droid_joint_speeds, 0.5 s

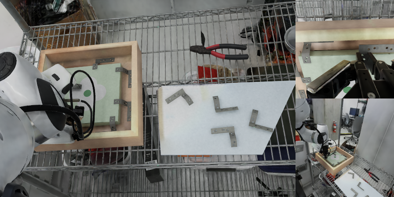R joints -4 40 18 -110 -26 151 29, 623 162 78, 9 1 -100, -6 100 0, 15. Camera 295 -207 866, 44 17 -88, 6 -98 -16

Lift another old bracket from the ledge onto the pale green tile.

[0.00, 0.07, -0.03, 0.18, 0.35, -0.17, 0.33, 1.00]
